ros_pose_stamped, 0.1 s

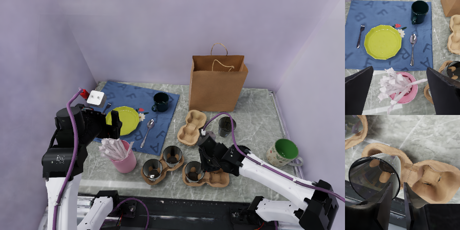R 172 -86 115, 37 25 -90, 27 -95 -15, 19. L 238 288 351, 89 -16 -44, -17 -99 1, 87. Camera -120 39 935, 56 3 -83, 5 -100 0
right_pose: {position: {x: 0.1717, y: -0.0864, z: 0.1145}, orientation: {x: -0.966, y: -0.120, z: -0.203, w: 0.103}}
right_gripper: {position: 0.0190}
left_pose: {position: {x: 0.2377, y: 0.2878, z: 0.3506}, orientation: {x: 0.845, y: -0.072, z: 0.528, w: 0.048}}
left_gripper: {position: 0.0865}

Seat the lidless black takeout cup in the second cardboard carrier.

right_pose: {position: {x: 0.1685, y: -0.0906, z: 0.1186}, orientation: {x: -0.970, y: -0.122, z: -0.191, w: 0.093}}
right_gripper: {position: 0.0202}
left_pose: {position: {x: 0.2378, y: 0.2877, z: 0.3506}, orientation: {x: 0.845, y: -0.072, z: 0.528, w: 0.048}}
left_gripper: {position: 0.0871}
